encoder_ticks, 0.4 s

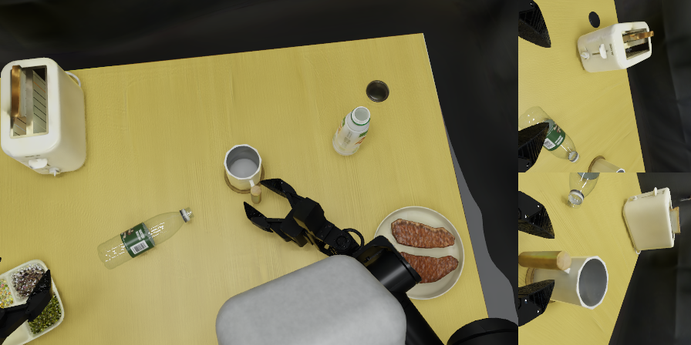R joints 19 -16 24 -120 4 26 20, 367 16 81, 63 63 -45, 70 -71 -1, 55. L joints 33 8 61 -139 0 45 -77, 263 456 225, 75 -29 -60, -36 -93 0, 92. Camera 148 34 1139, 24 -3 -97, -13 -99 0
2268,1871,2321,681,2095,2345,2272,55,2418,2137,2741,467,2044,2558,1170,92

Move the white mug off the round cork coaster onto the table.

2250,1854,2337,690,2077,2346,2254,55,2418,2137,2741,467,2044,2558,1170,92
